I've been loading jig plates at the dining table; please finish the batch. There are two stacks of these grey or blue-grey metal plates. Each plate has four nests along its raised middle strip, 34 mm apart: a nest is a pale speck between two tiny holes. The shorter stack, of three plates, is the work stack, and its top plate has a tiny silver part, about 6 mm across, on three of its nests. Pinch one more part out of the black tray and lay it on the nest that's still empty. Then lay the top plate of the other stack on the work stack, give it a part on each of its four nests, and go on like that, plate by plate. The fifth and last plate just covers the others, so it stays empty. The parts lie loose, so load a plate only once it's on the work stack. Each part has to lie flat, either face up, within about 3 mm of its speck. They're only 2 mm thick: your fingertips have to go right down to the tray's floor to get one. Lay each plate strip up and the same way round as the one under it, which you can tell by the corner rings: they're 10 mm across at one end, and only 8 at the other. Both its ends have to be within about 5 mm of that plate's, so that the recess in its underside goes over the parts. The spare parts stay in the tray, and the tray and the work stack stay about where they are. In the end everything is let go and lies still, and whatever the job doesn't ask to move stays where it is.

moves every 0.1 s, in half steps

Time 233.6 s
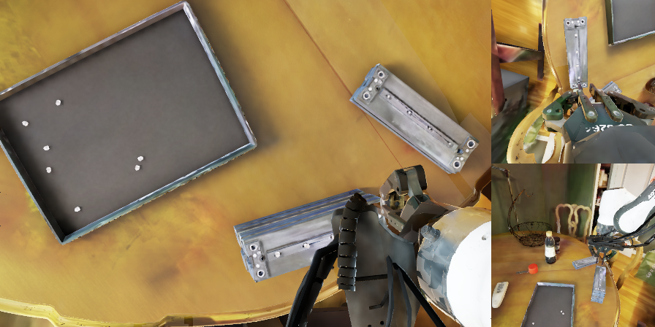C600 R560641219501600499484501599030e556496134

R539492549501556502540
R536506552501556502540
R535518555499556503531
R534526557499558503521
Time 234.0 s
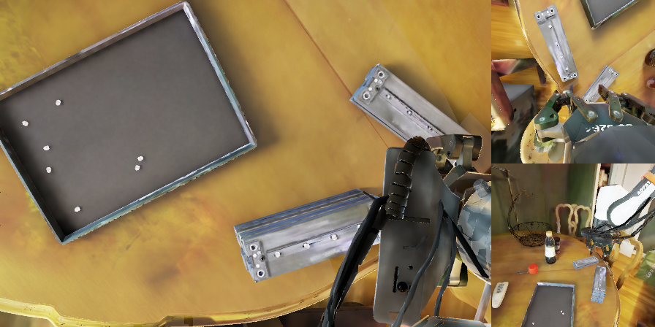C600 R567640226501600500510499600070e558498138

R535534559497558503511
R536538561497558503500
R535548564499558503500
R535556564499558503500
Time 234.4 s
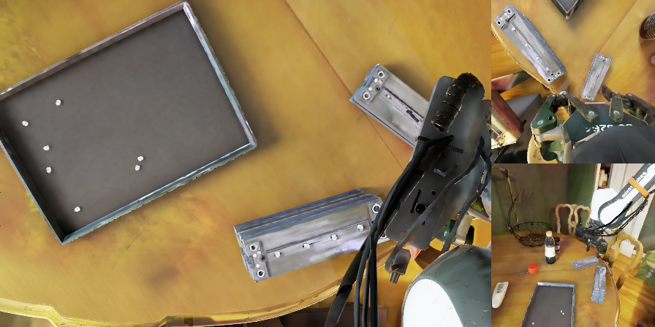C600 R574645234500600500536500593076e560503146

R531582559499554503500
R527604556499550503500
R515604552501534502500
R506594552502522499500
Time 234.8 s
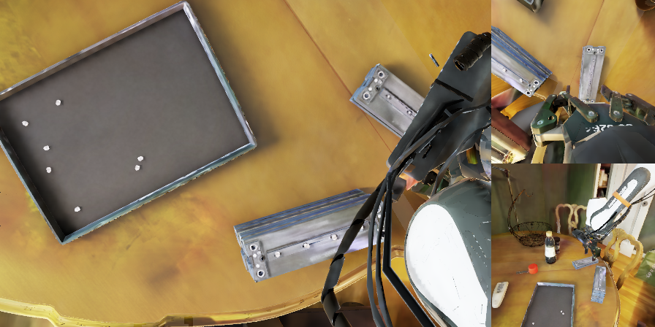C600 R579657239500600498554501584076e562511156

R497564540502512499500
R493534531503510501500
R492512523503508501500
R492500516504508500500
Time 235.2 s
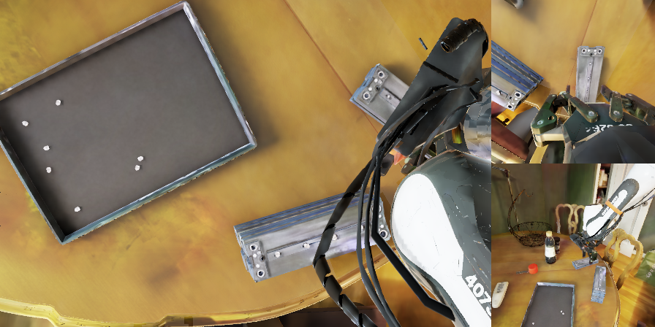C600 R580663243500600498555502583076e563517162

R489498511503506501500
R490500506503506501500
R491500504
R494502502
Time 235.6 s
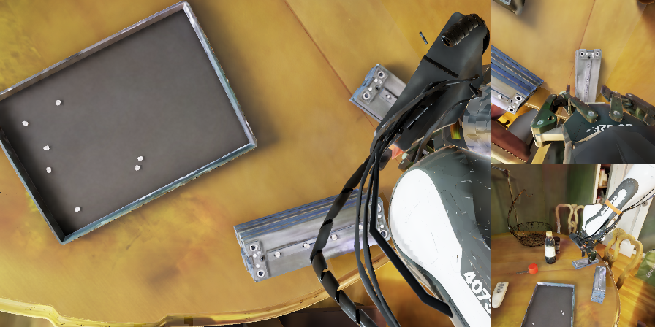C600 R579663244499600499557501582076e562517162

hold
hold
hold
hold
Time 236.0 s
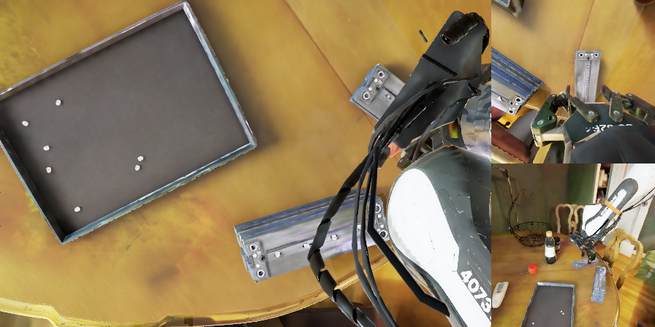C600 R579663244499600499558501582076e562517162

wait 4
R500504500
R499510503
R499510503
R500510504500498500491
R500510506500498500491
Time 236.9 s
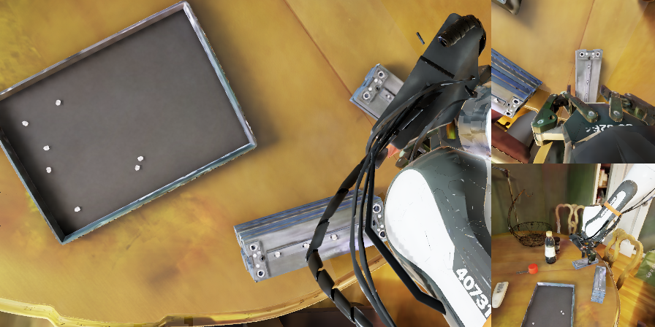C600 R579664244500600499558501582070e562518162

R500506506500498500493
R501504508
R501502508
R501500508
R501500508
R501500508
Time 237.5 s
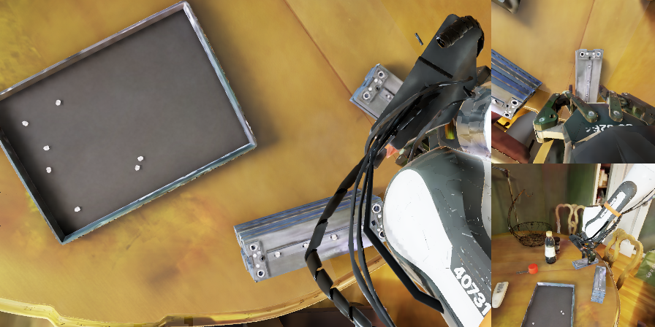C600 R579665244500600500558501582066e562518163

R501502508
R500502506
hold
hold
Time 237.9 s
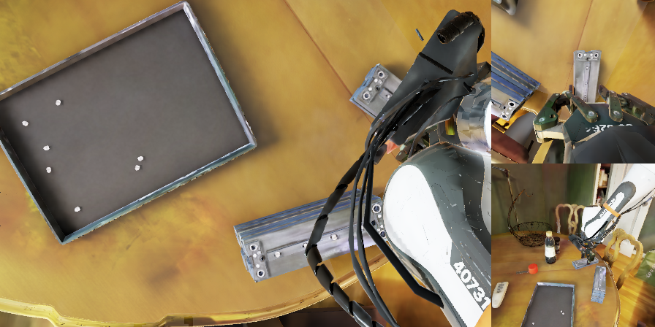C600 R579665245500600500558500582066e562519163

hold
hold
R498498496
R498498496
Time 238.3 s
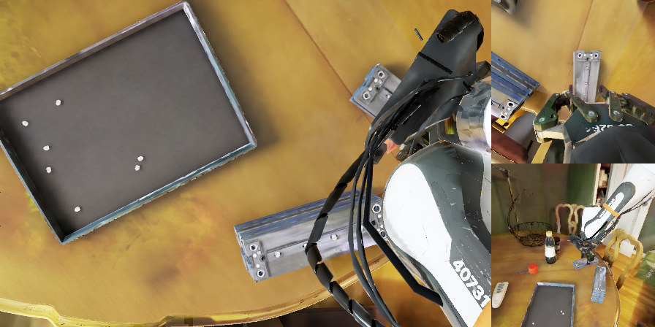C600 R579665245500600500557500582066e562519163

R498498496
R498498496
hold
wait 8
R502498499500500500464
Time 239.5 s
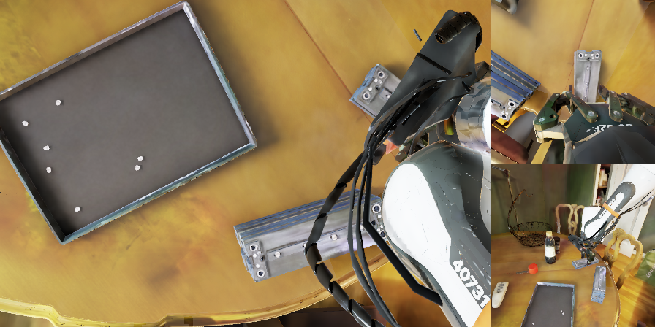C600 R579665245500600499557501582064e562519163

R502498499500500500464
R500498500500500500468
R501498497500500500477
R501498497500500500477
R501498497500500500477
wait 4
R501488497
R501478497
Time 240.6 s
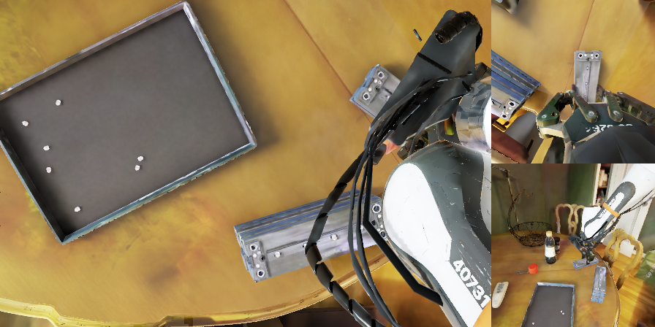C600 R579665245499600499557501582054e562518163

R500460500
R500444500
R487416484502490499490
R472392468502480499490
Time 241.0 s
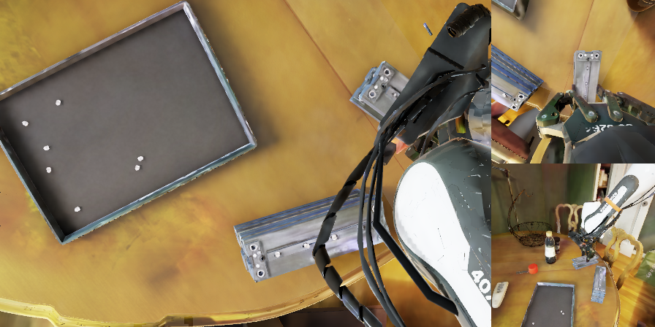C600 R579658245499600499555501583054e561515160

R452396446502466499490
R434408430502456499490
R425430418502450499490
R423450413502448499490
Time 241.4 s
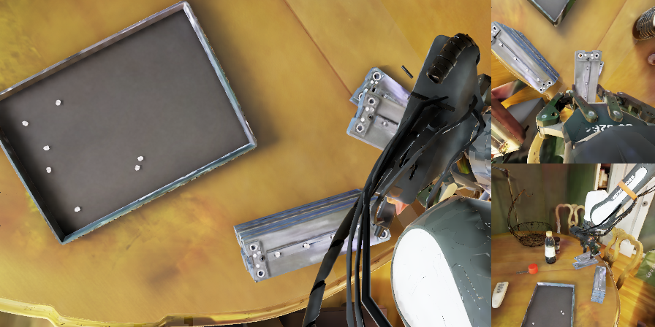C600 R570646237499600499537502593054e559505149

R426464414501448497490
R428470419502448499490
R430474423504448498490
R430478429506448500490
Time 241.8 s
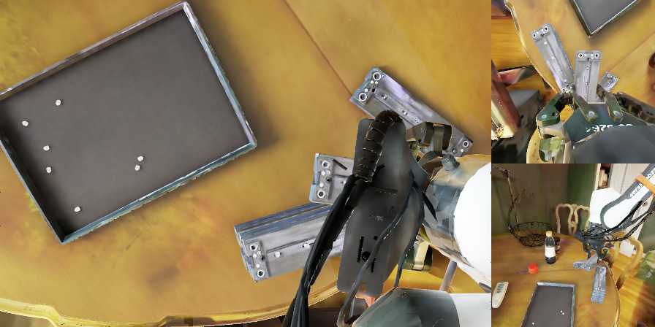C600 R559643225499600496511504599054e556499140

R431482431508448499490
R431486431508448499490
R431498433508448499490
R432508435508448499490
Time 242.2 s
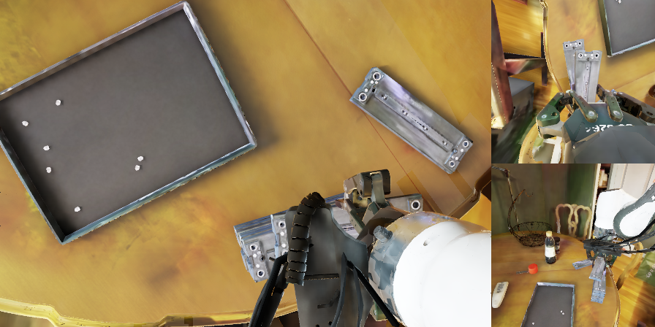C600 R548642214500600496485504599054e554496134

R452518457508462499490
R472524479509478501490
R490522497507490501490
R497520510507496501490
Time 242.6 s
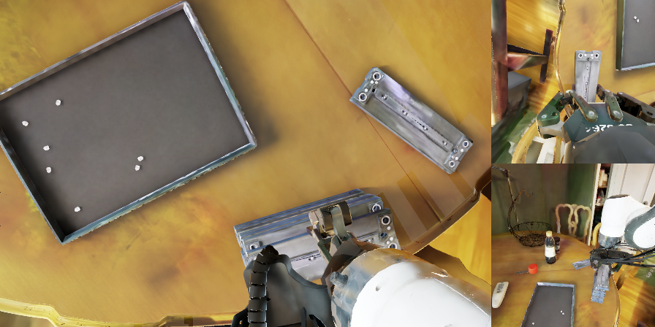C600 R544646208500600496473503596054e552495132

R500520515506498500490
R499520520506498500490
R499518520506500500490
R499514520507500501490
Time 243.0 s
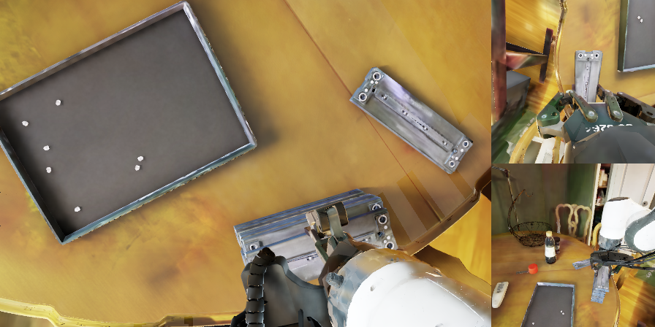C600 R544647208500600497471503596054e552496133

R499510520507502501490
R499508520506502500490
R501506517
R501506517
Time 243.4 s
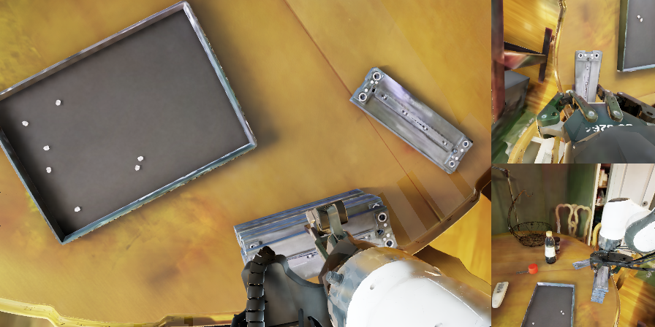C600 R544648209500600498471502596054e553496134

R498506516
R496504510
R494502507
R496500506
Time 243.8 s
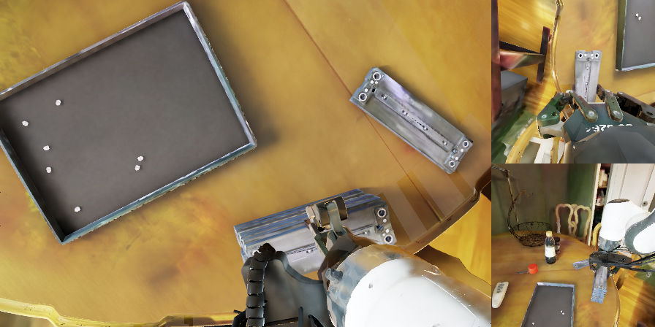C600 R544649210500600499472501596054e552496135

R498498505
R500498504
hold
hold
